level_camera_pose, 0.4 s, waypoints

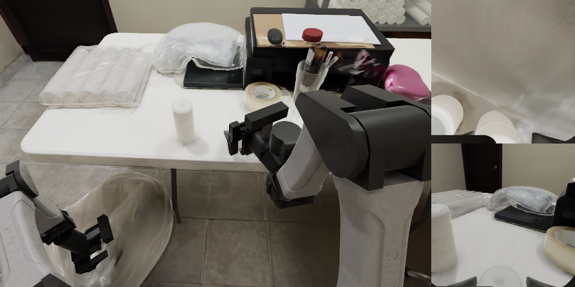R 55 474 477, -46 4 89, 89 -1 46, 67. L -447 909 280, 22 97 7, 48 -5 -87, 74. Camera 514, -1 74 67, 100 1 0
R514618369454504589589499546067 L388727320522597507548495413074

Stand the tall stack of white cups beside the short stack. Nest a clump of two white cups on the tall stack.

R514624369454509588589501546052 L388727322522597509548497413059
